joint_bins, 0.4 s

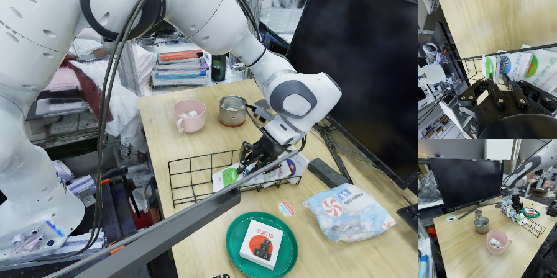R joints -2 43 -12 -92 11 100 96, 525 -105 75, -52 16 -84, 75 -39 -54, 34. Camera 202 -527 667, 33 68 -66, 90 -43 0

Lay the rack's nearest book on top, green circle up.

128 127 128 124 128 131 128 98
